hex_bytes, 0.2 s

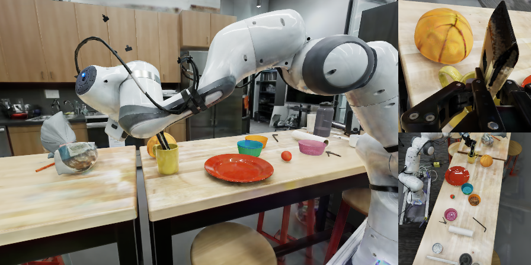R -153 169 697, 26 53 80, 94 -34 -8, 16. Camera 330, 0 24 97, 100 1 0

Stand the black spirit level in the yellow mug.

7E87F08187F18037E5FFF
